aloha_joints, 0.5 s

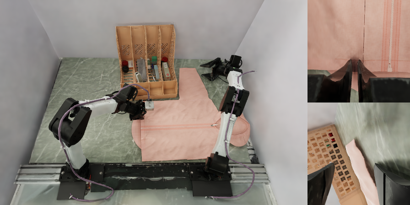R joints -19 162 141 -28 -50 50, 627 -361 37, 65 59 -47, -37 -30 -88, 64. L joints -33 105 59 -14 35 44, 287 22 38, 4 -72 -69, -100 -6 0, 7. Camera -169 -1 947, 52 -3 -86, -1 -100 3
[-0.582, 1.829, 1.032, -0.248, 0.605, 0.770, 0.08, -0.328, 2.828, 2.463, -0.488, -0.877, 0.872, 0.74]

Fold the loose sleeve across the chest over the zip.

[-0.582, 1.829, 1.032, -0.248, 0.607, 0.770, 0.00, -0.310, 2.812, 2.414, -0.447, -0.855, 0.889, 0.75]
